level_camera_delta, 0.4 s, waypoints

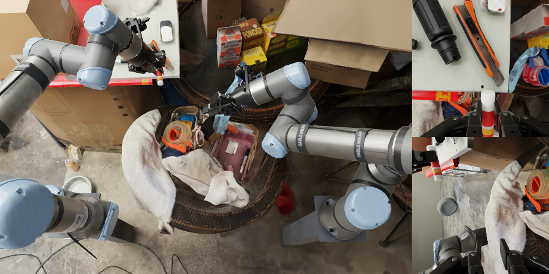R 0 871 472, -82 57 -6, 57 82 4, 29. L -172 836 611, 31 93 19, 94 -33 12, 19. Camera 1137, -1 92 40, 100 1 0

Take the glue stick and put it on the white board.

R501500500500500500499 L450469514501496516481
